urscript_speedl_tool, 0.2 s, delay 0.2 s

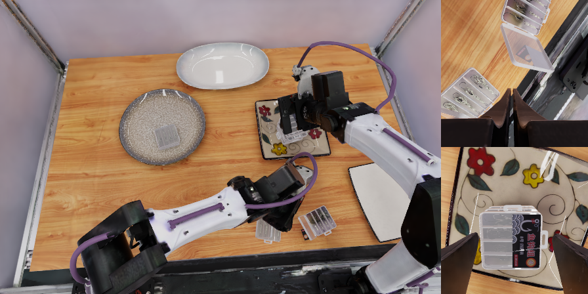R 223 705 399, -20 78 59, 95 1 31, 86. L 179 730 106, 63 77 -3, 62 -53 -59, 0. Camera 795, 0 91 40, 100 0 0

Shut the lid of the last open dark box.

speedl(in_tool([0.004, -0.001, -0.114, 0.12, -0.07, 0.24]), a=5) # right
rq_move(1) # right
speedl(in_tool([-0.008, -0.009, 0.033, 0.00, 0.00, 0.00]), a=5) # left
rq_move(255) # left
